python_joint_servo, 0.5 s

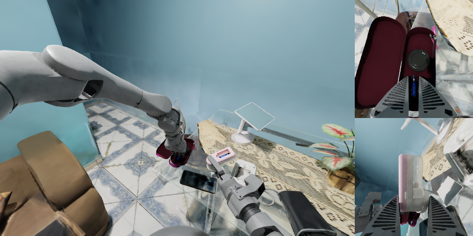R joints -40 -67 -107 -135 110 73 -1, 335 -145 99, 95 22 -21, -10 -42 -90, 73. L joints -30 14 131 -79 -146 24 32, 471 7 23, 36 -12 -93, -33 -94 0, 22. Base. Camera -119 24 604, 87 -1 -50, -1 -100 1
right.servo_j([-0.699, -1.174, -1.875, -2.347, 1.916, 1.282, -0.025])
right.gripper.move(0.073)
left.servo_j([-0.516, 0.251, 2.280, -1.383, -2.546, 0.412, 0.559])
left.gripper.move(0.022)
base.move(0.000, 0.000, 0.000)

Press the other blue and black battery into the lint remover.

right.gripper.move(0.040)
left.servo_j([-0.512, 0.243, 2.282, -1.371, -2.544, 0.412, 0.555])
left.gripper.move(0.004)
